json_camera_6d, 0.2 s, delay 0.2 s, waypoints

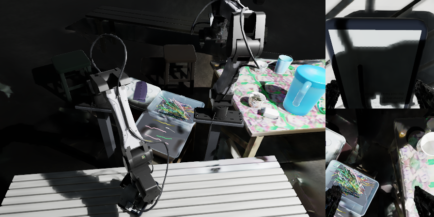R 233 -299 1041, 0 36 93, 100 2 0, 92. L -81 325 824, -1 73 68, -88 -34 35, 92. Camera 1229, 0 -74 -67
{"right": {"position": [0.233, -0.299, 1.041], "rotation": [0.015, -0.934, 0.358, 1.000, 0.015, -0.001], "gripper": 0.092}, "left": {"position": [-0.081, 0.325, 0.824], "rotation": [-0.484, 0.591, -0.645, -0.875, -0.336, 0.348], "gripper": 0.092}}

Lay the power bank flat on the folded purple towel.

{"right": {"position": [0.233, -0.299, 1.041], "rotation": [0.014, -0.935, 0.354, 1.000, 0.017, 0.005], "gripper": 0.092}, "left": {"position": [-0.080, 0.324, 0.825], "rotation": [-0.484, 0.591, -0.645, -0.875, -0.336, 0.348], "gripper": 0.071}}
